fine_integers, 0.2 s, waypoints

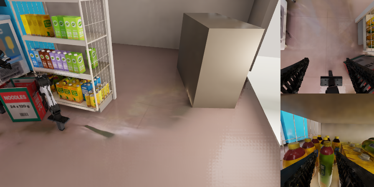R 321 -94 241, 96 21 17, 21 -98 3, 50. L 282 463 310, 45 -1 -89, -1 -100 0, 94. Camera -907 -1571 1074, 80 27 -53, 32 -95 0
32064,-9373,24112,-19216,-2411,-22947,4966,28163,46251,31019,30526,-156,7276,9400

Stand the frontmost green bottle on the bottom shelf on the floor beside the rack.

32258,-9082,24917,-19052,-2114,-22942,4854,28161,46251,31022,30526,-156,7277,9400
